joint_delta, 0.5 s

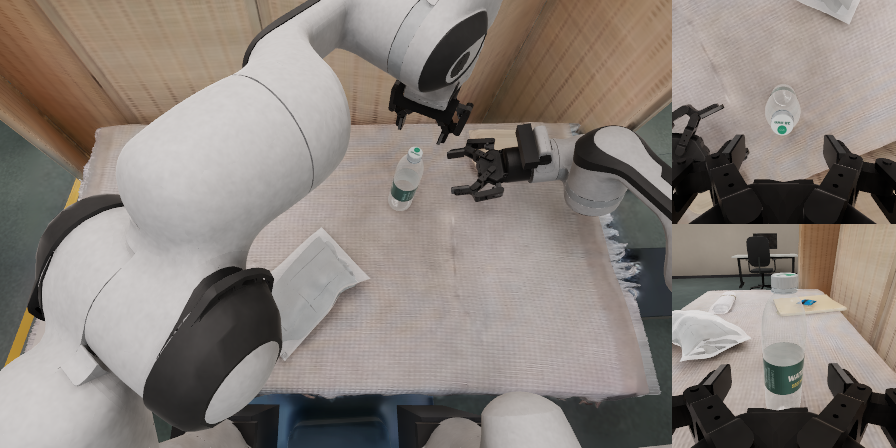R joints 97 -82 -108 -106 -6 115 -149, 572 -262 153, 1 96 -26, 100 -2 -1, 85. L joints -24 31 -15 -76 9 106 121, 578 -165 298, 0 1 -100, 44 90 1, 70. Camera 144 -14 873, 39 2 -92, 0 -100 -2

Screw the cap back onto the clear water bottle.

R500500499500500504500501 L499496503495494501493499
